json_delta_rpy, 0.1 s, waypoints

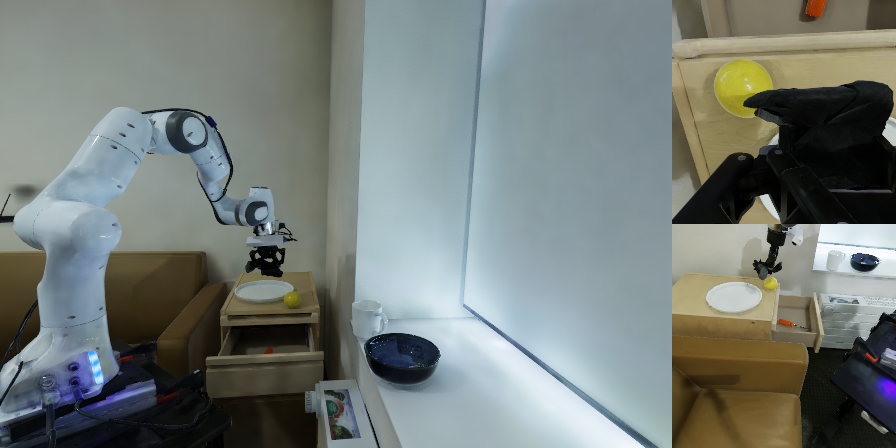R 673 146 344, 16 5 -98, -65 76 -7, 56. Camera -205 -846 709, 79 60 -13, 60 -80 1

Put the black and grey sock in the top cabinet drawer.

{"arm": {"position": {"x": -42.3, "y": -32.2, "z": 11.4}, "rotation": {"roll": 1.1, "pitch": -0.6, "yaw": 1.9}, "grip": 0.19}}
